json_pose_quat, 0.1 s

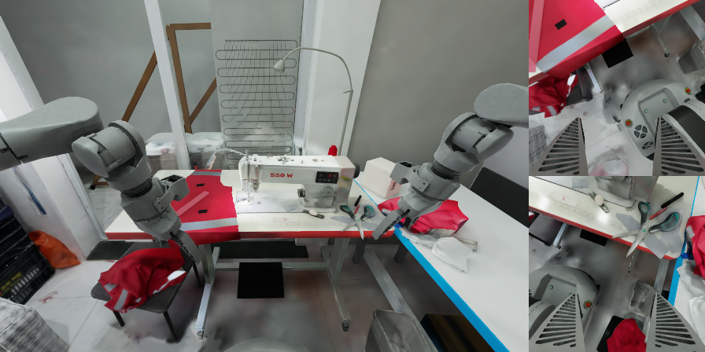R 355 -381 163, 21 8 -97, 34 -94 0, 119. L 291 242 162, 18 -9 -98, -46 -89 0, 119. Base. Camera -116 26 630, 87 -3 -50, -3 -100 1
{"right": {"position": [0.355, -0.381, 0.163], "rotation": [0.022, -0.979, -0.171, -0.111], "gripper": 0.119}, "left": {"position": [0.291, 0.242, 0.162], "rotation": [0.023, 0.967, -0.235, 0.100], "gripper": 0.119}, "base": [0.000, 0.000, 0.000]}

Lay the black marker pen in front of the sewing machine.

{"right": {"position": [0.354, -0.381, 0.163]}, "left": {"position": [0.291, 0.242, 0.163], "rotation": [0.024, 0.967, -0.234, 0.100]}, "base": [0.010, 0.001, -0.002]}
